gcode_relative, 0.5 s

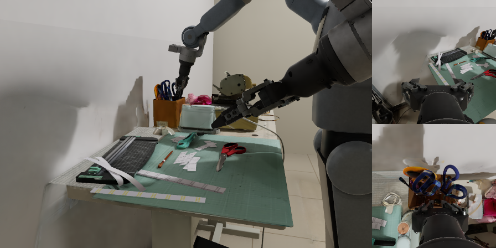R 633 -372 118, 26 -10 -96, -6 -99 9, 23. L 306 443 224, 76 -33 -56, -40 -92 0, 103. Camera 257 906 334, 25 -94 -24, -97 -26 0

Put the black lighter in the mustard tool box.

T1 G91 G1 X3.7 Y-0.5 Z-28.4 A0.0 B0.3 C-1.7 S38.6
